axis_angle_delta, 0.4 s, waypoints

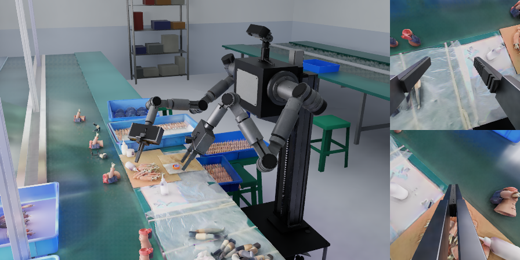R 640 -18 122, 46 48 -75, 72 -69 -1, 0. L 517 313 229, 52 -15 -84, -25 -97 1, 62. Camera 943 1614 869, -32 -88 -34, -94 34 0

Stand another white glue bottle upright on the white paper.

right position: 0.0 -1.2 -0.2; rotation: -0.78 -0.12 0.62 7.5; gripper: 1.3
left position: 0.0 0.0 0.0; rotation: 0.65 0.62 -0.44 0.1; gripper: 6.1
